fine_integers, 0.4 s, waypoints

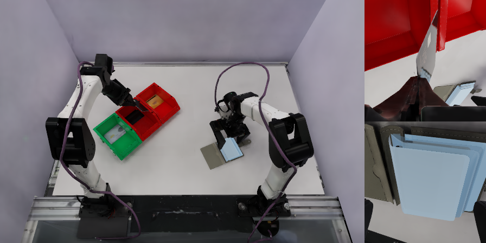R 256 -191 49, -7 16 -98, 36 -92 -17, 85. L 389 218 161, 30 -30 -91, 64 -64 42, 2. Camera -166 12 948, 51 0 -86, 0 -100 0
25597,-19098,4852,-29193,-5513,543,8533,38893,21810,16083,25225,10438,2371,185

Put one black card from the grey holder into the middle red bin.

25338,-19180,4743,-29196,-5512,751,8580,39035,23153,15618,25741,10894,1806,0
